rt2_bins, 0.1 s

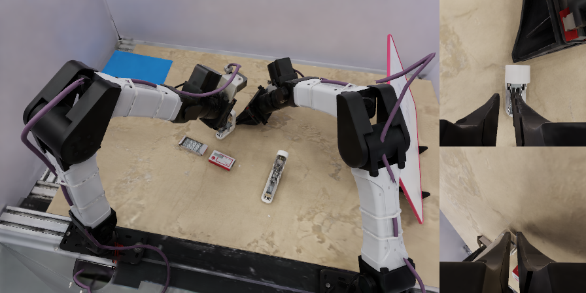R 428 41 21, 21 63 -75, -27 -70 -66, 7. L 390 87 52, 60 -39 -70, -55 -83 0, 14. Camera -123 1 711, 54 10 -84, 18 -98 0

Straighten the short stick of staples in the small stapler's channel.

0 128 128 128 128 128 128 236 127 129 128 129 129 128 213
